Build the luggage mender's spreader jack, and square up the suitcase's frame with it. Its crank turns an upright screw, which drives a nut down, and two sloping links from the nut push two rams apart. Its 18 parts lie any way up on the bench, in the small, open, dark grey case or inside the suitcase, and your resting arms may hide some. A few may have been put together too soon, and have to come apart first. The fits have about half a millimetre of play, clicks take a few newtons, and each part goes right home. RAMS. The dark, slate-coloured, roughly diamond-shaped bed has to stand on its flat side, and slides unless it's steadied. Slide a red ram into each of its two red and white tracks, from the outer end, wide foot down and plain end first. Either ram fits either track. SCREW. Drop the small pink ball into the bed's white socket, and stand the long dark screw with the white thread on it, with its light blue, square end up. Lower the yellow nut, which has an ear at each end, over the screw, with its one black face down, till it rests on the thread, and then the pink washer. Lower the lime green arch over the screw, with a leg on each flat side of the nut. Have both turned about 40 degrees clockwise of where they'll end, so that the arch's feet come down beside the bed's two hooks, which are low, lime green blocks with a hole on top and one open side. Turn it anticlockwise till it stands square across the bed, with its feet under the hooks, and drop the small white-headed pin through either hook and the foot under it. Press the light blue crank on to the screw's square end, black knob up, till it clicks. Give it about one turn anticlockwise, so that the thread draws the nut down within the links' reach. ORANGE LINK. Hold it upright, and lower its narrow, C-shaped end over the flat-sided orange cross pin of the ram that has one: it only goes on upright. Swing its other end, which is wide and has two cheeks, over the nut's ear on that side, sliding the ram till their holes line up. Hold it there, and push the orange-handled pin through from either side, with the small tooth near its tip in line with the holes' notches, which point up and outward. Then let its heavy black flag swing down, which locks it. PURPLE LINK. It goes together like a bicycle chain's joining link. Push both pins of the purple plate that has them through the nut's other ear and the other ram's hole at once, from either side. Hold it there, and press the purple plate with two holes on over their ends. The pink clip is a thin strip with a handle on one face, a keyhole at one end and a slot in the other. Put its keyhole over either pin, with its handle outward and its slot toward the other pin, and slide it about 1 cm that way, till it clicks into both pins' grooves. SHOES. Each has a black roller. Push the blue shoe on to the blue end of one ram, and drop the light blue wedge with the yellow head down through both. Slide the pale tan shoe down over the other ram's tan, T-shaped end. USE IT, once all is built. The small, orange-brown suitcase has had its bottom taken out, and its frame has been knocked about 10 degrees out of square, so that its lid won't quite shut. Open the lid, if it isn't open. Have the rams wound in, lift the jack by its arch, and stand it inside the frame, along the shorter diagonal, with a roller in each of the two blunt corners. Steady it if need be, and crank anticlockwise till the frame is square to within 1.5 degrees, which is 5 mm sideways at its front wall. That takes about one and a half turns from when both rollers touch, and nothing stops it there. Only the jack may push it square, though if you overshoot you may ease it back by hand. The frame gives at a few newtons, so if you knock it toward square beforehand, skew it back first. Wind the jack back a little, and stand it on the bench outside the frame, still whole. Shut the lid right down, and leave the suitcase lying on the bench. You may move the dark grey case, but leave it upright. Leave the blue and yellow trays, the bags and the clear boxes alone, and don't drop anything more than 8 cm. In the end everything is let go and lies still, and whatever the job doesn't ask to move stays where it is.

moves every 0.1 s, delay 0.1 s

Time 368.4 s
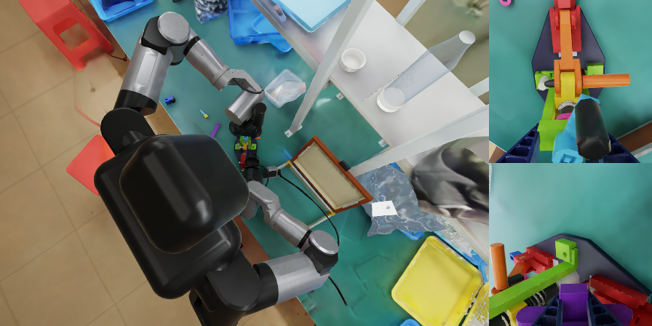C576 R507743317509569571496572431022e549665225 L501725331501600501599499490046e451627366

L500500500500501500512
L499500500500501500510
hold
hold
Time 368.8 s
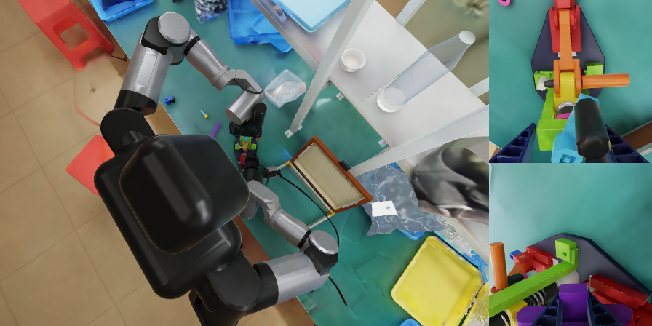C576 R507743317508569571496572431022e549665225 L500725331501600500599499489056e451627366

hold
L500490500
L500480500
L503474500
L502474500
L502471500500500499479
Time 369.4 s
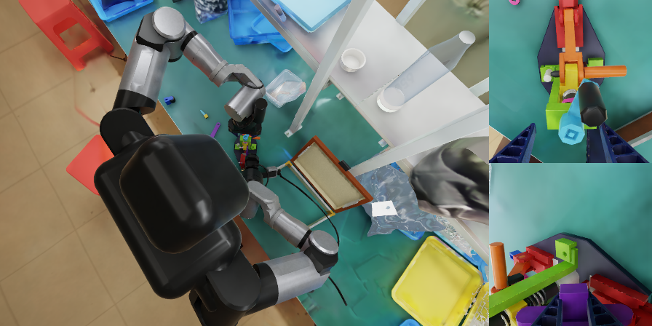C576 R507743317508569571496572431022e549665225 L500717331500600500599500489056e449622366

L503468500500500499479
L503460500500500499487
L503453500
L504450501
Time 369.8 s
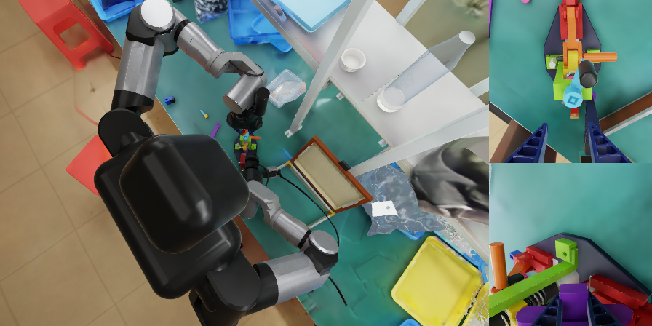C576 R507743317508569571496572431022e549665225 L499702331500600500600500490036e447616366

L504450501
L504470501
L504489501
hold
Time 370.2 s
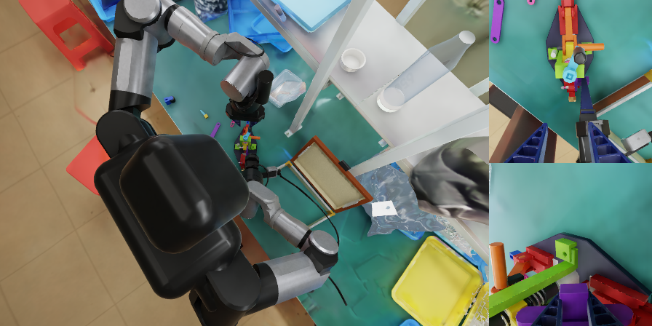C576 R507743317508569571496572431022e549665225 L500689331501600500599499490036e445610365

hold
L501500501500499500500e501500500
L500503501499495501500e501502500
L498508502498488503500e501504501
L496513503496482505500e501507502
L496517504495477507500e501510502
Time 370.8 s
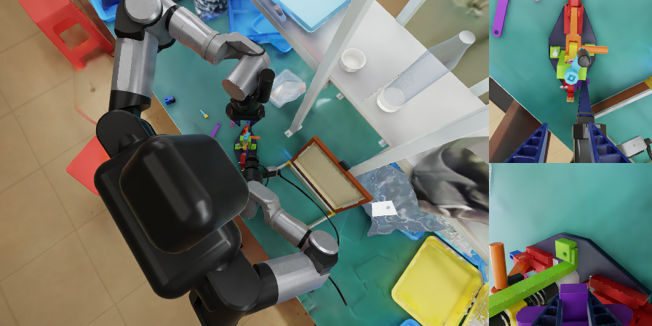C576 R507743317508569571496572431022e549665225 L499692332497600497600503505036e445611366

L495521505494473508500e501512503
L493524506494469509500e500514503
L491527508495465511500e499516503
L490529509495462513500e500517503
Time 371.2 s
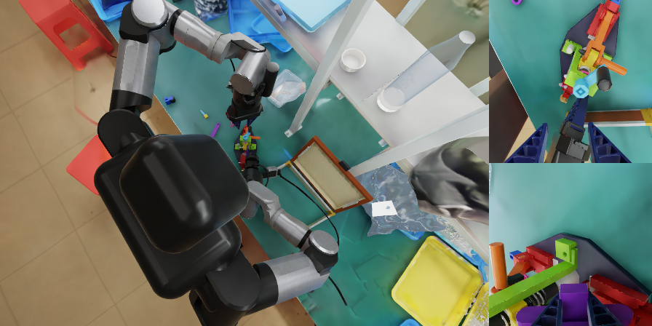C576 R507743317508569571496572431022e549665225 L497701334488598486586517547036e445617367

L488532510496460515500e500518503
L486534512497458517500e499519502
L484535512498457518500e498520502
L482536513500456518500e496519502
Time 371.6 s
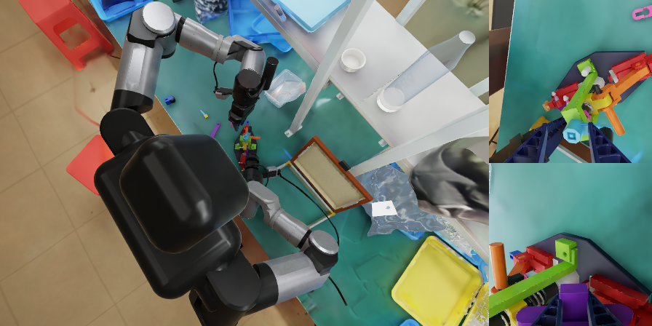C576 R507743317508569571496572431022e549665225 L492714338479593471538535586036e444624368

L479537514501457519500e495519502
L476537515501458520500e495520501
L475536515502459520500e494520501
L474534515503462520500e494518500
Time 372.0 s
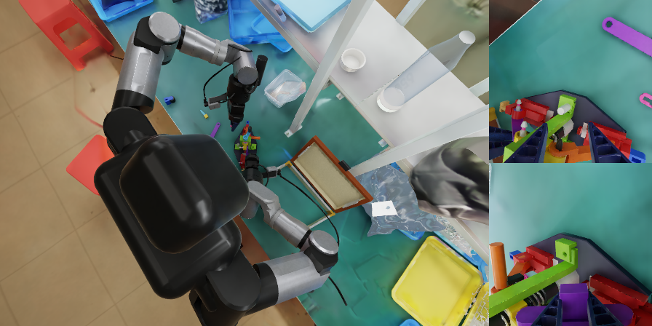C576 R507743317508569571496572431022e549665225 L483728344475587458471535589036e442631368

L474532514504464519500e494517500
L473530513504466518500e493516500
L473528512504470517500e493514499
L475525511504474515500e495513499
